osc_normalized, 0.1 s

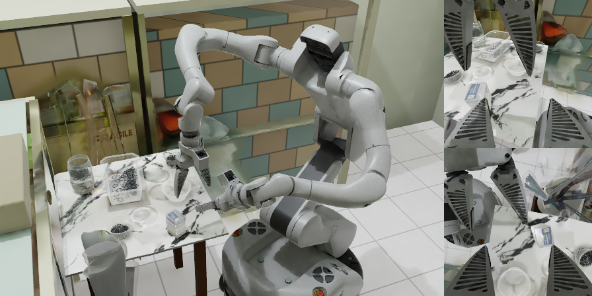R 472 -157 175, 0 1 -100, 98 -21 0, 119. L 434 -97 129, -7 -76 -64, -100 10 0, 119. Base. Camera 1317 892 1276, -57 -60 -56, -73 69 0

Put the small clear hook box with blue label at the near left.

[0.000, 0.000, 0.000, 0.000, 0.000, 0.000, -0.98, 0.000, 0.000, 0.000, 0.000, 0.000, 0.000, -0.98, 0.032, 0.006, 0.009]
